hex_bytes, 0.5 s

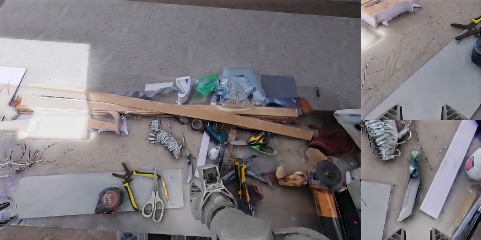R 85 597 13, -5 96 28, 98 0 20, 23. L -462 552 -61, 46 74 48, 72 0 -69, 38. Camera 706, 3 92 38, 100 -4 0

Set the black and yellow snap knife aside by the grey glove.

83DD37745796783952C53800800800800800800AFA
